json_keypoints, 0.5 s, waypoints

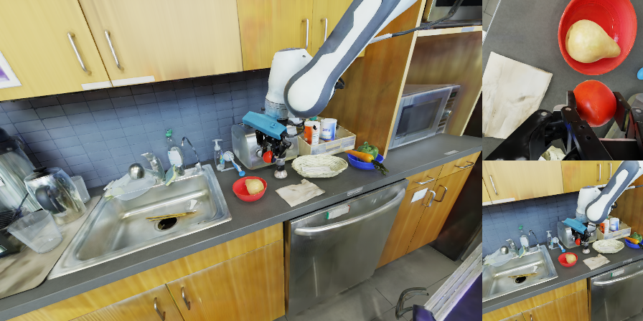R 575 216 167, 27 5 -96, 92 29 27, 41. Camera 77 559 451, 82 -38 -43, -46 -88 -12
{"arm": {"points": [542.6, 209.7, 282.8, 546.9, 206.9, 159.2, 602.8, 224.5, 175.7]}}

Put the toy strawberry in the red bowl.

{"arm": {"points": [556.1, 315.2, 253.3, 586.7, 314.3, 136.8, 606.9, 313.2, 144.1]}}
